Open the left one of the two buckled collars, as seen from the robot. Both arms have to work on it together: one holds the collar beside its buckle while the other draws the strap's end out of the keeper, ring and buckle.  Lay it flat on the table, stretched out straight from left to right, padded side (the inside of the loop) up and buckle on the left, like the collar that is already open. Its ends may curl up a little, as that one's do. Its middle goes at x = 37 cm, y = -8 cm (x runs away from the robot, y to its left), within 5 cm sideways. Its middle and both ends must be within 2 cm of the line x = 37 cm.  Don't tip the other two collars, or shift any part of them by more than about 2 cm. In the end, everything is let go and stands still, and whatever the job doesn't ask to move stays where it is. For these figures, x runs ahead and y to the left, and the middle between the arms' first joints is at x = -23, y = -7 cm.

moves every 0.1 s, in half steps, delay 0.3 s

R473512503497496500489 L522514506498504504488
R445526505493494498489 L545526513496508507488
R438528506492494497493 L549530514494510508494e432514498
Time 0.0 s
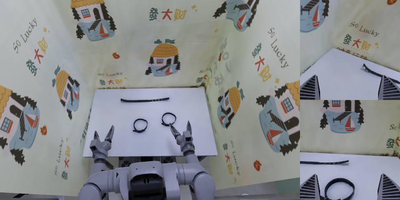C560 R548774364490536593599500511118e545734201 L420774353490535593594471521119e451734192

R437526509493492498489 L550530516495510510490e422518502
R436526510493492498489 L560530518495512510490
R439528508492492497494 L555528517495512510494
R437528509493492496489 L552530517495512510489
R436528510494492497488 L553534516495510510489
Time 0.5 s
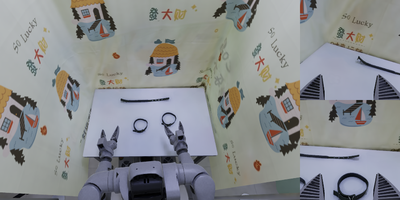C560 R535780365486541590599500516099e548739204 L430780356494538592596478516099e442737193

R439528511493492498494 L552532515495510510495
R442528511492494497489 L552532515495510510489
R439528511493494496489 L553534516495510510489
R440526512494492497494 L550532516494510508494
R440526512494492497489 L550532516494510508489
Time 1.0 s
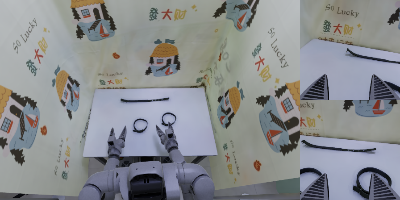C560 R518788366480548585597500523081e549749211 L443787360499541591599486508081e436745198

R440526512493494498489 L549532517495510510489
R444524511493494498494e468528538 L545530516495510510494
R469514510 L528518509497506506500
R471512507497498500489 L521516508497504506489
R470514503496496498489 L522518506497506506489
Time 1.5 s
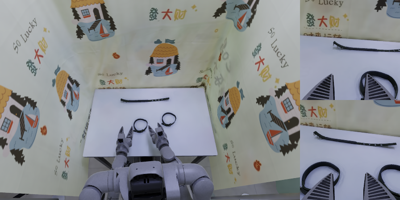C560 R502795368476554581596500529060e546758221 L456795364503545589600493500061e433753205

R472514505496496498494 L524516508498506504495
R479510506 L520514506498504504500
R481508504 L515512505
R486506502499500499500 L511510503498502504500
R488502505 L508508503
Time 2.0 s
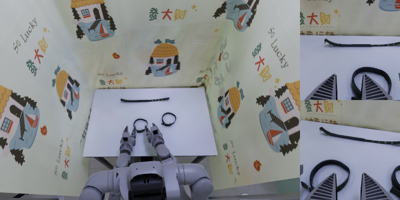C560 R495799369474557578595500532049e542762226 L463799366506547588600497495049e432758210

R491504505499498499500 L507508502
R491506503 L507508502499502501500
R489504502e480496502 L507506502
R487504501499498499500e476496501 L508506503497502503500
R489502500 L506506500
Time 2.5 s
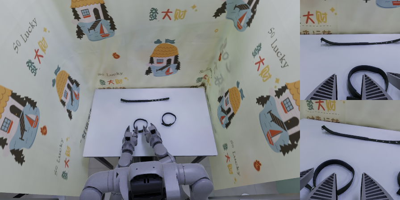C560 R492800369474558577595500533049e540763228 L465801366506548588600498494049e432760212

R496504498
hold
hold
hold
hold
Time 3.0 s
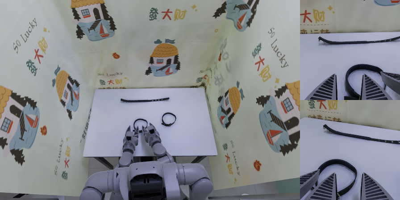C560 R490801370473559576594499534049e537764231 L467802367506549587600500493049e432761215

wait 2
R495524515489492497500 L505524520501504501500
R493546531479484492500 L507546540501508501500
R499532537485488492500 L510534537501508499500
R496522528497494497500 L508524526
R497532517 L505530517
R498530507 L504526510
R497524497 L505516506
R500512497499500501495 L506506503501500499495
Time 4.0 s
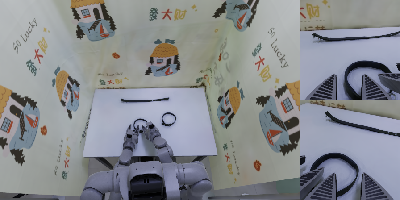C560 R489810375470567568591499541049e536770243 L467811373509549587599501489049e431764219

R501506499499500501495 L503500503501500499495
R500502500499500501494e492496497 L501498501501500499494
R499500499500500500494e492496497 L501498501501500499494
R499500499500500500494 L501498501501500499494
R499500499500500500494 L501500501500500497494
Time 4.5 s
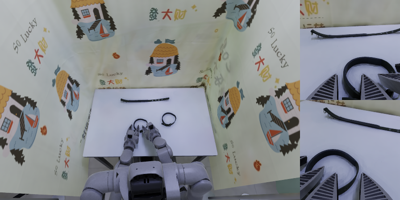C560 R489814375469567568591500542044e535769242 L468814374509549587599501489044e431765220

R499500499500500500494 L501500499499500499494
R500500500500500500494 L501500499500500500494
R500500500500500500494 L501500499500500500494
R500500500500500500494 L500500500500500500494
R500500500500500500494 L500500500500500500494
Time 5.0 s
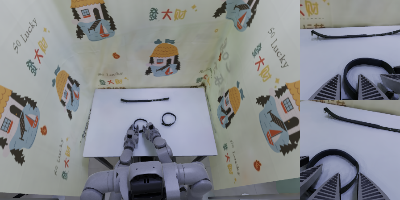C560 R489814375469567568591500541033e535769242 L468813374509548587599500489033e431765220

R500500500500500500494 L500500500500500500494
R499500499500500500494 L500500500500500500494
R499500499500500500494 L500500500500500500494
R499500501500500500494 L500500500500500500494
R500500500500500500494 L500500500500500500494
